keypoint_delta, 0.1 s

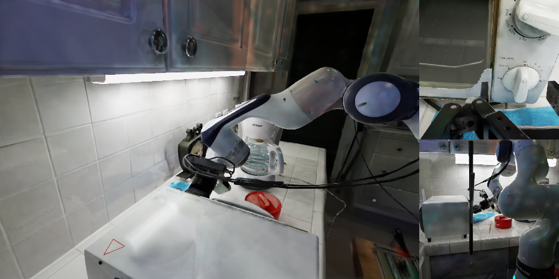R -66 425 464, -39 36 -85, -92 -5 40, 60. Camera 492, 1 34 94, 100 -3 0

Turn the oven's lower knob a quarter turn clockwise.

R495503502501498500501499500
